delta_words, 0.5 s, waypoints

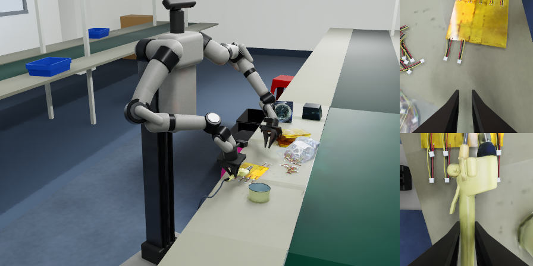R 136 759 1597, 16 95 26, 84 1 -54, 17. L 315 757 1900, -26 71 -66, -93 0 37, 15. Base. Camera 818, 0 34 94, 100 0 0

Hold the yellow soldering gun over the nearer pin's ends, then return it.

R right 33 up 6 away 44 tipnear 2 ccw 3 tipleft 1 close 17 L right 0 open 1 B500500500
